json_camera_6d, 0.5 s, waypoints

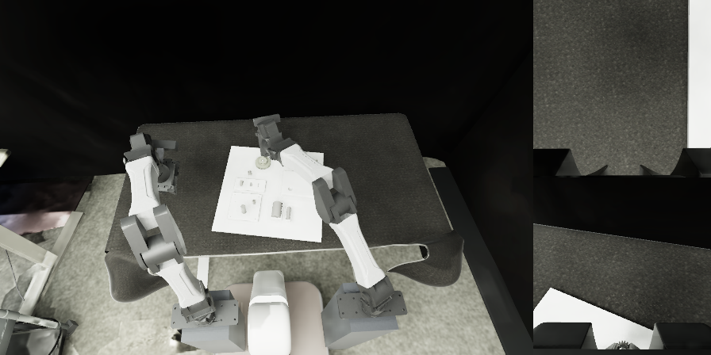R -1 -111 1194, -20 -30 93, 97 -22 14, 13. L -320 50 1003, 6 20 98, 100 6 -7, 33. Camera 996, -3 -55 -84
{"right": {"position": [-0.001, -0.111, 1.194], "rotation": [-0.161, -0.930, -0.330, 0.966, -0.217, 0.141], "gripper": 0.013}, "left": {"position": [-0.320, 0.050, 1.003], "rotation": [0.076, -0.978, 0.195, 0.995, 0.063, -0.073], "gripper": 0.033}}

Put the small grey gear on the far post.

{"right": {"position": [0.000, -0.103, 1.202], "rotation": [-0.161, -0.933, -0.321, 0.966, -0.216, 0.142], "gripper": 0.000}, "left": {"position": [-0.320, 0.050, 1.003], "rotation": [0.078, -0.978, 0.193, 0.995, 0.065, -0.074], "gripper": 0.033}}
